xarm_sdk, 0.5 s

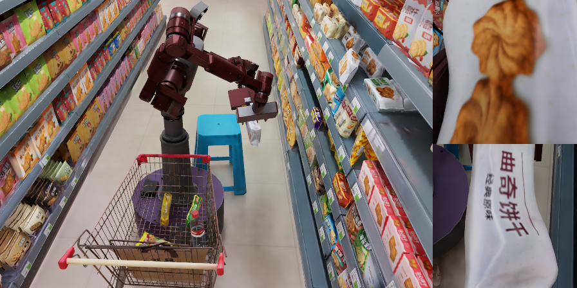R 428 -287 74, -7 69 -72, 97 21 11, 92. L 418 -201 18, 26 -67 -70, -96 -21 -16, 40. Base. Head -8 34. Camera 425 -1717 921, -9 82 -56, 99 11 0
right.set_servo_cartesian([428.4, -287.4, 73.9, 171.4, -43.0, 108.0])
right.set_gripper_position(850)
left.set_servo_cartesian([418.3, -200.6, 18.4, -167.4, -44.4, -86.5])
left.set_gripper_position(368)
base.move(0.0, 0.0, 0.0)
head.move(-7.9, 34.0)

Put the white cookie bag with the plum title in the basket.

right.set_servo_cartesian([430.8, -251.7, 21.8, 172.4, -42.4, 107.2])
right.set_gripper_position(843)
left.set_servo_cartesian([419.2, -200.3, 18.3, -167.3, -44.4, -86.3])
left.set_gripper_position(307)
base.move(0.0, 0.0, 0.1)
